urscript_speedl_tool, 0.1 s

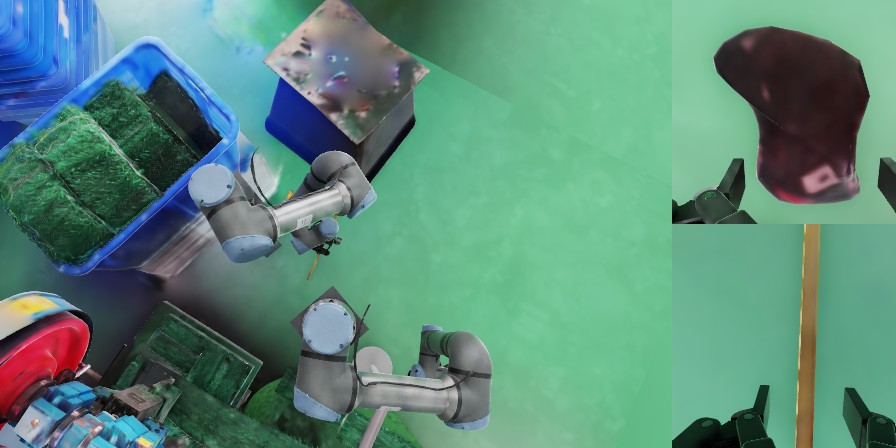R -46 1926 352, -7 100 2, -91 -7 40, 52. L 386 1896 -245, -16 98 -8, 43 0 -90, 88. Camera 1959, 0 98 21, 100 0 0

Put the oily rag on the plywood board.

speedl(in_tool([0.000, 0.000, 0.000, 0.00, 0.00, 0.00]), a=5) # right
rq_move(102) # right
speedl(in_tool([0.002, 0.001, 0.003, 0.02, 0.00, 0.02]), a=5) # left
rq_move(0) # left
